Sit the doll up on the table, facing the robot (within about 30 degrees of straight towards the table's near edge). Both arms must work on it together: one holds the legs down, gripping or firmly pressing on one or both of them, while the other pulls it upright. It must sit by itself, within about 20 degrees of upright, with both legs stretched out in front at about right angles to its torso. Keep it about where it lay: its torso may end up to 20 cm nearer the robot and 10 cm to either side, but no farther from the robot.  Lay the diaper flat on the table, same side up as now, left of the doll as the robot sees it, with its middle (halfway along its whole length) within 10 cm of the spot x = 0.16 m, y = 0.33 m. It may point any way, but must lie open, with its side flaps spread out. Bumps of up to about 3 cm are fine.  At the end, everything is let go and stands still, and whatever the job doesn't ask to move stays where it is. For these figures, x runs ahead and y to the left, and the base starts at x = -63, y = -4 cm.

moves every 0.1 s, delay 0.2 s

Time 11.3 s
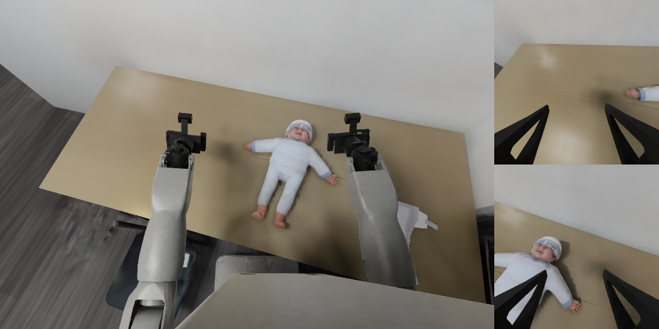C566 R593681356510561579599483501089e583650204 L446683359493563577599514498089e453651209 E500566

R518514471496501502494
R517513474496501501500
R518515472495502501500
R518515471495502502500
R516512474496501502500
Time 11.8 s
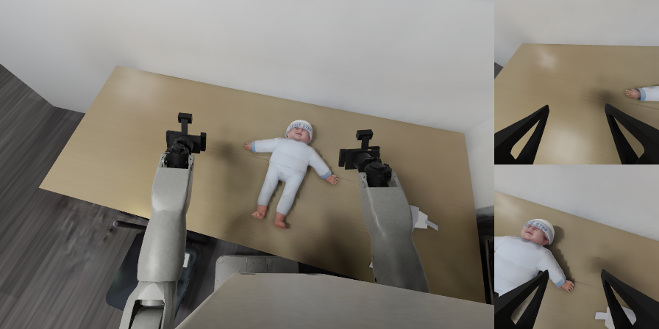C566 R602688342511567573599486499083e586649194 L446683359493563577599514498089e453651209 E500566

R518514472495501501494
R518514471495501501494
R517513473496502501500
R517514472496502501500
R517515471495501502500
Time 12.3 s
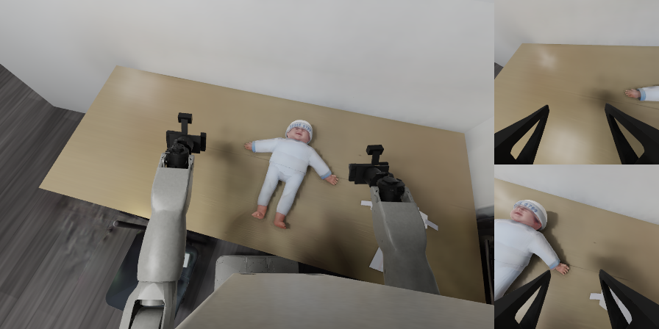C566 R611695329511572568599488497077e589647185 L446683359493563577599514498089e453651209 E500566

R517513473495501502500
R519513473495502501493
R519514472496502501493
R516514473496501502500
R517515472495501502500e513491483
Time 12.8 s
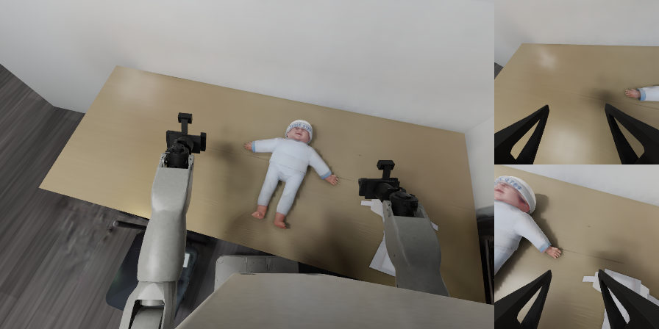C566 R620701316511577562599491494070e592644176 L446683359493563577599514498089e453651209 E500566

R519514472495501501500
R519513473496501500500
R520514472496502501494
R517516471495502502494
R516515473495501502500
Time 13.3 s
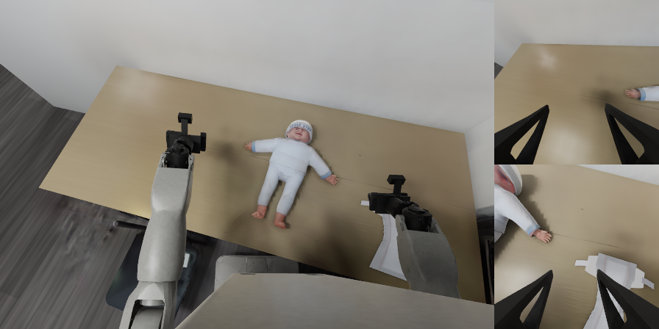C566 R629707303510582557599493492068e596641169 L446683359493563577599514498089e453651209 E500566

R518514472495501501500
R521514471495502501500
R519514473496502501500
R518515472496502502493e513489487
R518515471496502502493e515489487
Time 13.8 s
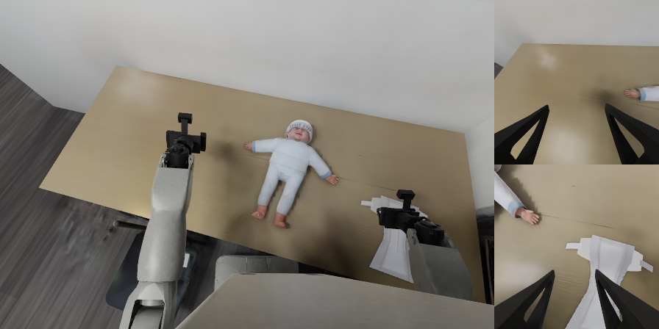C566 R637714289510586550599494490064e599637163 L446683359493563577599514498089e453651209 E500566

R520513472495501500500
R520513472495501501500
R519514472495501502500
R518513474496502501500
R519513472496502501494
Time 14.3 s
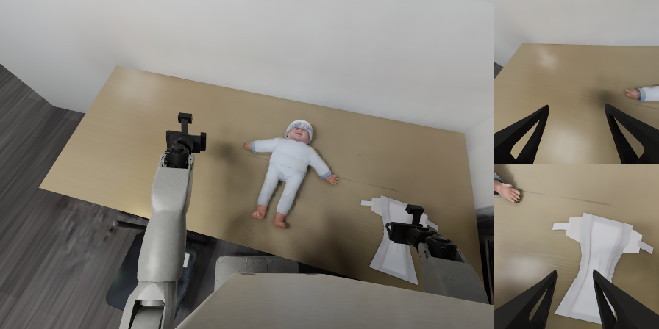C566 R645721276508590543599498488057e604633158 L446683359493563577599514498089e453651209 E500566

R518514472496501502494
R518514473495501501500
R521513473495502500500
R518512474496502501500
R516512475496502502500
